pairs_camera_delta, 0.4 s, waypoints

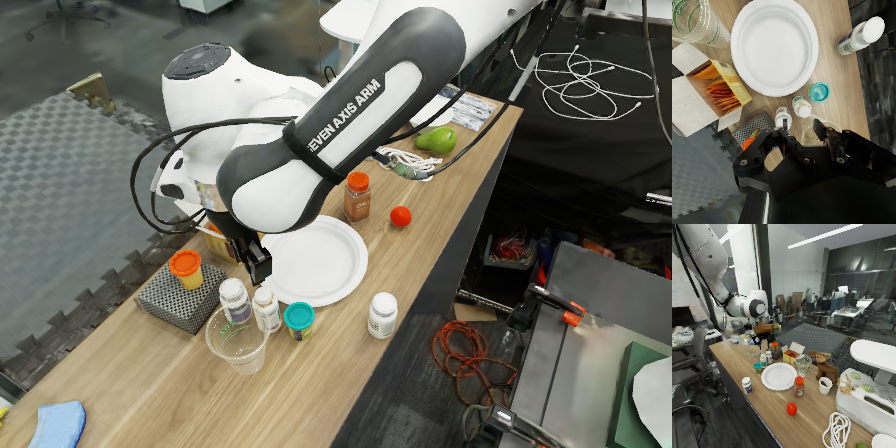R -133 67 701, 1 66 75, 56 62 -55, 45. Camera 723, 0 -66 -75

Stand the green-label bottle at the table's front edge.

position x=+19 y=+11 z=-3 rotation rx=-0.1 ry=-4.5 rz=-4.5
